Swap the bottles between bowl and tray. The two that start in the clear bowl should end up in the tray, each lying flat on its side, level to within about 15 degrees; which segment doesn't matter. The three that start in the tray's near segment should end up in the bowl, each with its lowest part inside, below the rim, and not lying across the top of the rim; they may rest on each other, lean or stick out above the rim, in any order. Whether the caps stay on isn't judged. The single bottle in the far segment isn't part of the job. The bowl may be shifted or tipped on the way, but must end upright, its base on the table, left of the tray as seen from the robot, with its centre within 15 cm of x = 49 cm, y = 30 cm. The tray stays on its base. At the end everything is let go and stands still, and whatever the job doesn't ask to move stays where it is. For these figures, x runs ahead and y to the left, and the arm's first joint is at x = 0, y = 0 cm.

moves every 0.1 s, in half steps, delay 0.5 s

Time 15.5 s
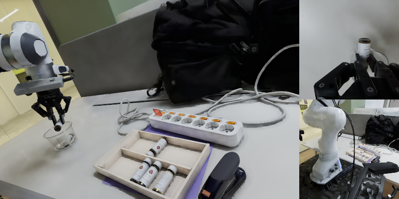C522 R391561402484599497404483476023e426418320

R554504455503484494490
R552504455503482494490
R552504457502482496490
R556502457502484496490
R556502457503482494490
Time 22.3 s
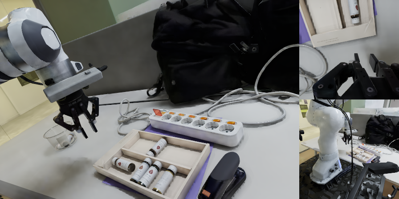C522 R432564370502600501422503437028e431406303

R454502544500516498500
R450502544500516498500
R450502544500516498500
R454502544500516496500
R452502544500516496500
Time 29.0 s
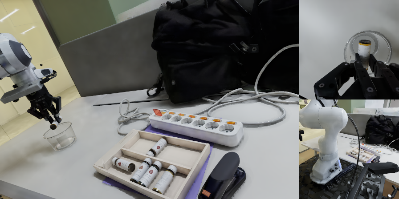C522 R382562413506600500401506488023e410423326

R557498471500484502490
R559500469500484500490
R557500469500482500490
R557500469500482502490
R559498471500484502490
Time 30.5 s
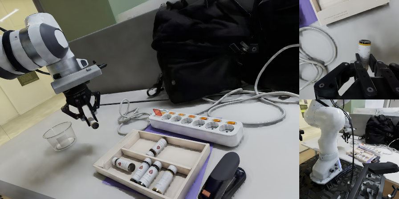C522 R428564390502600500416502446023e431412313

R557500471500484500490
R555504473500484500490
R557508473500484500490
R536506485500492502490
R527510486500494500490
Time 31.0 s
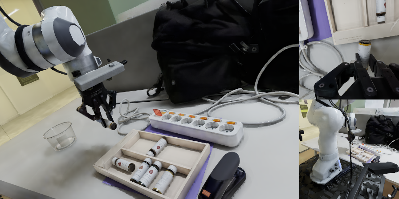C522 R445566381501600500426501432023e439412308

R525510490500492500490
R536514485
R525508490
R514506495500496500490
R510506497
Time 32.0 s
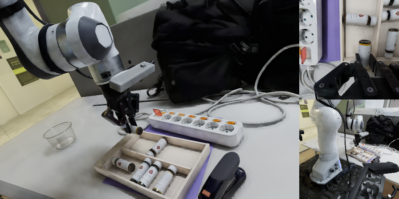C522 R463571372500600500437500422023e448414305

R512506497
R508502501
R504498502
R502496502
hold
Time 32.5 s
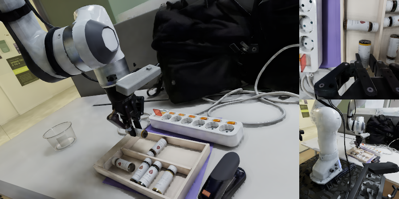C522 R467573370499600500437499422023e450415305

hold
hold
hold
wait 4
R500516500500498500490
R500530500
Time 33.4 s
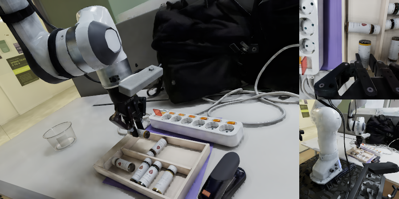C522 R468574370500600500438500422023e451416306

R500538500
R500526502
R502514502
R502514502
R500518502
R500520502
R502516502
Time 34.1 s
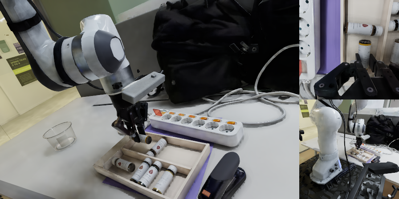C522 R468579370499600500438499421023e453419308

R502514502
R500510502
R500506502
R500504502500500500514
R502504502500500500510
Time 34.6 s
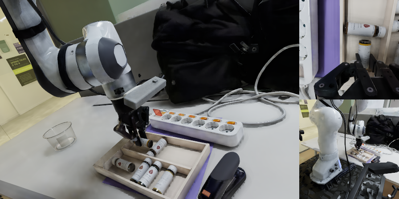C522 R468583370499600500438499421023e454422311

R500502500500500500510
hold
hold
hold
hold
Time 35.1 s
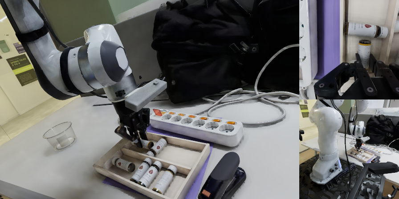C522 R468584370499600500438499421026e454423312

R505472492500508498500
R507444487500516498500
R511446473500526500500
R509472467500534502500
R513496467502536502500
R515494471502536500500
R513488471500536500500
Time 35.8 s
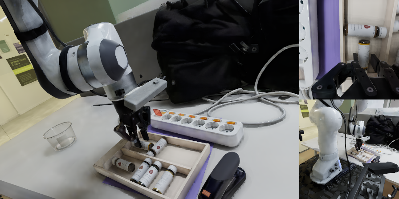C522 R468581369500600500435500424032e454422310

R511490471500536500500
R513492471500536500500
R513492471500534500500
R513490473500534500500
R513490473500536500500
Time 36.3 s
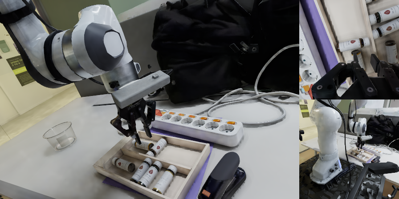C522 R472575361500600500414500448032e451415304

R513492471500536500500
R513492471500536500500
R513492471502536500500
R513492471502536500500
R513492471500536500500
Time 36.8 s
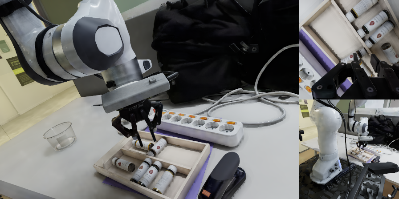C522 R476573354500600500402500480032e449412301

R513490473500536500500
R513490473500536500500
R511492469500536500500
R508494483500520500500
R505494486500516500500
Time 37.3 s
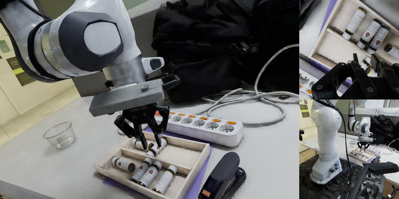C522 R480571346500600500401500515032e447409298

R507494485500520500500
R508494479500520500500
R503496486500514500500
R503498492500510500500
R505496490500512500500
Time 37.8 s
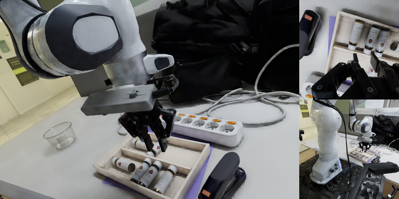C522 R483569340500600500409500541032e446407296

R507496487500514500500
R505496486500514500500
R503496490500512500500
R500496496
hold
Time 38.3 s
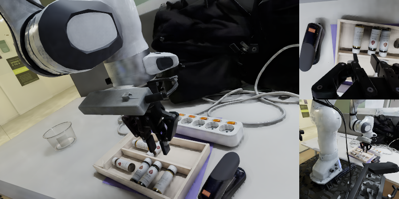C522 R485569336500600500416500554032e445407294

hold
hold
hold
R491520489
R482538478
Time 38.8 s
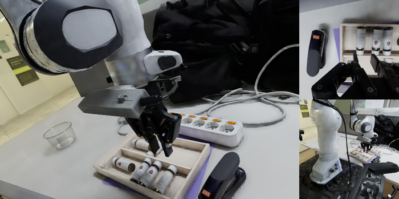C522 R486568334500600500421500561032e445406293

R484554478
R491548487
R498534496
R500526500
R502524500
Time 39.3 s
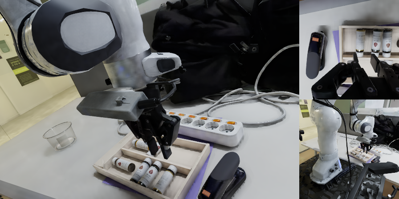C522 R485570332500600499421500562032e445407294

R502524500
R504518502
R502514502
R502514502
R502516500
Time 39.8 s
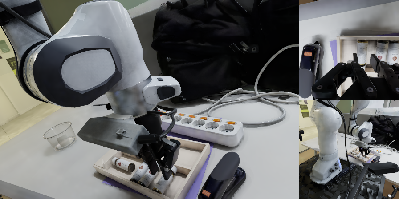C522 R482580329500600500421500562032e452413300

R504518502
R502512502
R502506502
hold
R502502500500498500468
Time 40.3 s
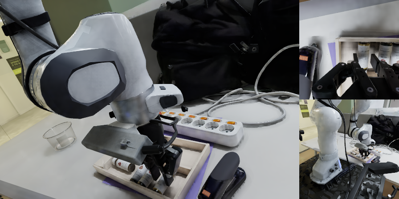C522 R482584329500600500421500562032e455416303

R502502500500498500468
R500502500500500500471
R500502500500500500478
R500502500500500500478
R500502500500500500478
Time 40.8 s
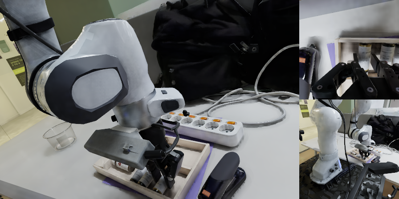C522 R482586329500600500421500561031e456418304

R500480500
R500456500
R489422505
R479404510
R462426525
R451454534
R444486541
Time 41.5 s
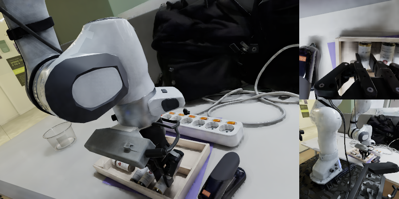C522 R483584330500600500421500561023e454416303

R444492541
R446492541
R444492543
R446492543
R446494541
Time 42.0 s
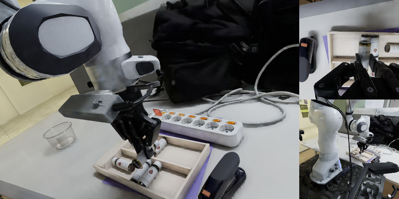C522 R475567336500600500421500561023e440404294

R446494541
R446494543
R446494543
R446496543
R446496541
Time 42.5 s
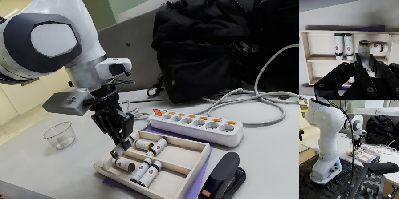C522 R461566347500600500421500561023e433404298

R446496543
R448496543
R448496543
R446496543
R446496543
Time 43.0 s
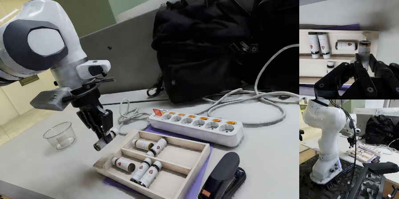C522 R446565359500600500421500561023e427404302

R446496543
R448496541
R446494541
R446494543
R446496543
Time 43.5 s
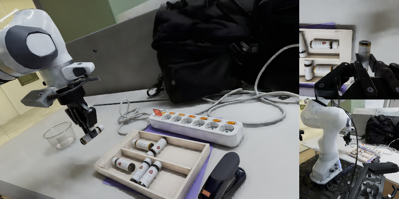C522 R432565371500600500421500561023e421406306

R448496543
R448496543
R446494543
R446494543
R446494543
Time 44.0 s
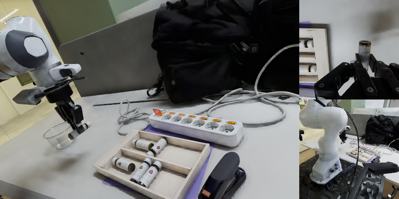C522 R417564382500600500421500561023e416409310

R446496543
R446496543
R446498543
R446498543
R470498525
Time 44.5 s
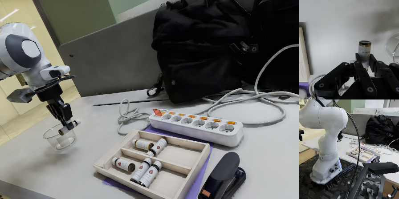C522 R403563394500600500421500561023e411413315

R474500522
R474500524
R463502529
R476502516
R487500511
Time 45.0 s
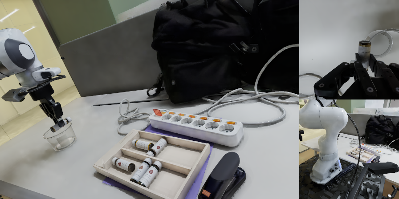C522 R389563405500600500421500561023e406418321

R487498511
R481500512
R483500510
R489498509
R489498509
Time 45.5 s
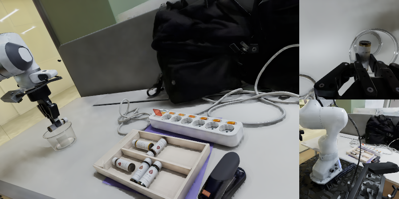C522 R383565410500600500421500561023e403422324

R487498509
R485500509
R491498505
R496496502
R500496500
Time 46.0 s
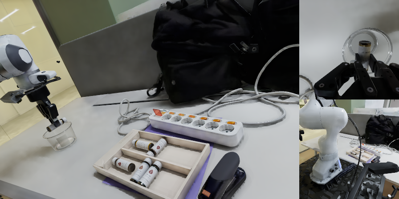C522 R380565413500600500421500561023e402424326

R498496498
R498496498
R498496498
R500496500
R500496500
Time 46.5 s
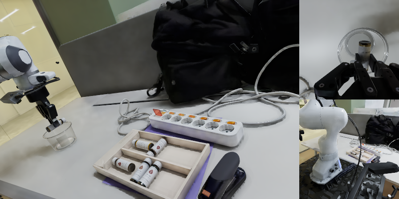C522 R378566414500600500421500561023e401425327

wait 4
R498524498
R496550498
R496566500
R497556506
R499532506
R498526504
R500526502
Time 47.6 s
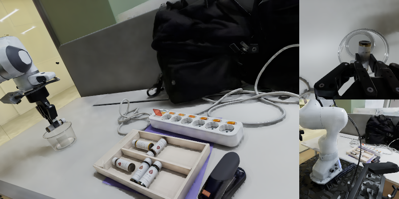C522 R378568413500600499421501561023e401426327

R500526504
R502518504
R500514504
R500514504
R500516504
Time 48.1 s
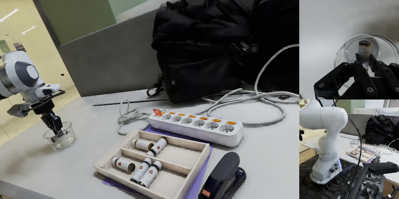C522 R377579413500600499421500561023e400433332

R502516504
R502512504
R502508504
R500504502
R500502502502500500514
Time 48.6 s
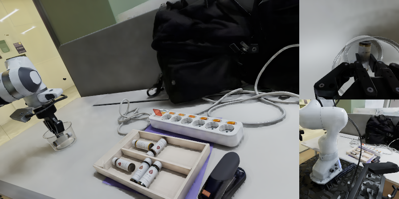C522 R377584413500600499421500561023e400436334

R500502502502500500506
R502504502500500500506
hold
hold
hold
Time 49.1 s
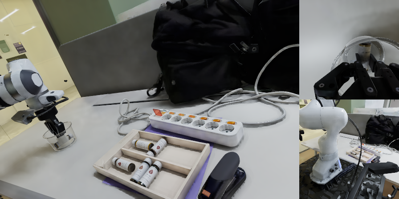C522 R377585413500600499421500561023e399438334

hold
R500460500
R500418500
R507386491
R514388483
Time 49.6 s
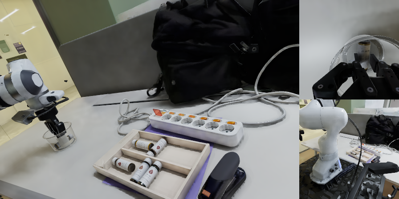C522 R377586413500600499421500561029e400436334

R533432471500500500535
R546462460500498500535
R554490455500498500532
R554498457502500500523
R554502457500500502515
R554502457500498502506
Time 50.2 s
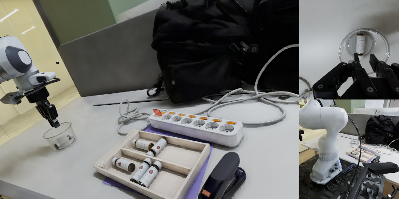C522 R379564413500600500421500561030e402424326

R554498459
R552498457
R550500454
R554502457
R556502459
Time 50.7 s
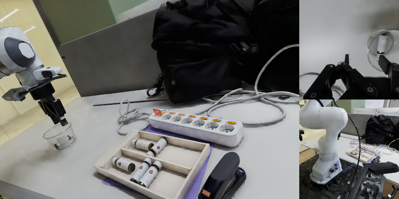C522 R394563402500600499420501561064e407416319

R554500459502498500500
R554500457
R552500457
R554502457
R554500459500498500500
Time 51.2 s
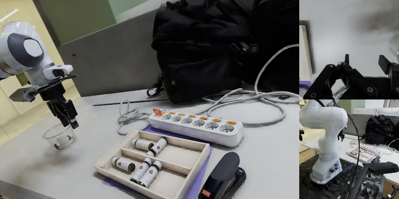C522 R409564391500600499420500560064e413412314

R554500457
R554500459
R554502459
R554502457500498500500
R554500457
